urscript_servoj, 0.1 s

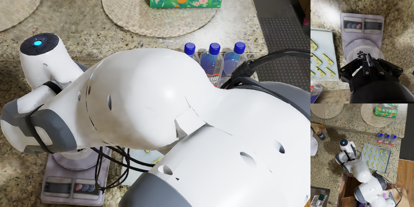R joints 19 20 0 -115 0 135 44, 572 196 49, -1 -1 -100, 42 91 -1, 13. Camera 90 180 812, 55 -24 -80, -37 -93 2
servoj([0.3236, 0.3559, 0.0045, -1.9987, 0.0033, 2.3581, 0.7669])
rq_move(219)

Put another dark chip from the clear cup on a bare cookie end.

servoj([0.3245, 0.3627, 0.0049, -1.9977, 0.0035, 2.3631, 0.7685])
rq_move(218)
